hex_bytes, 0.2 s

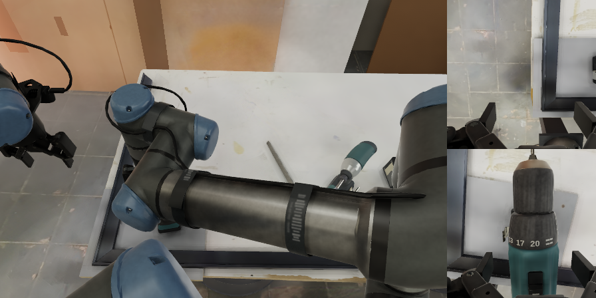R -161 684 384, 0 100 0, 99 0 15, 87. L -401 588 393, 1 100 0, 100 -1 -2, 87. Camera 867, 0 80 60, 100 0 0

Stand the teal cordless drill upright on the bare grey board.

801800768800800800000800800800800800800010
